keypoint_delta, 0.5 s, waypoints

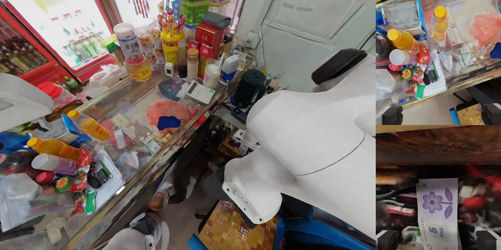R 414 851 297, 18 98 2, -80 13 59, 78. L -355 239 103, 1 100 -1, 86 -1 51, 78. Camera 600, 0 88 48, 100 0 0

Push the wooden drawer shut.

R492427495506498499499500504
